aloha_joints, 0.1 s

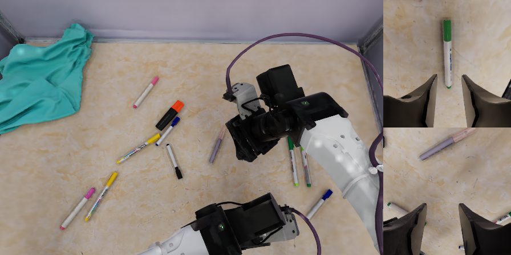R joints 18 107 89 -55 -18 -17, 354 -144 109, 14 39 -91, 63 -75 -22, 48. L joints -67 117 90 -40 5 13, 171 -113 62, 7 -39 -92, -99 -17 0, 32. Camera 163 -17 747, 36 1 -93, 1 -100 -1
[-1.161, 2.040, 1.576, -0.702, 0.083, 0.218, 0.37, 0.318, 1.871, 1.546, -0.962, -0.313, -0.301, 0.55]

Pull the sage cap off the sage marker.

[-1.161, 2.040, 1.576, -0.702, 0.083, 0.218, 0.36, 0.354, 1.909, 1.644, -1.055, -0.379, -0.366, 0.55]
